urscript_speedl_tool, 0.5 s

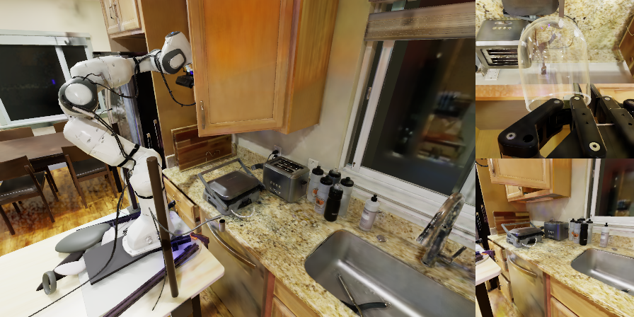R -144 219 1207, 39 84 38, -66 -4 75, 9. Camera 1089, 0 44 90, 100 0 0

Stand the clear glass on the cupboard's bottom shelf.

speedl(in_tool([-0.096, 0.015, 0.066, 0.01, -0.14, 0.08]), a=5)
rq_move(255)
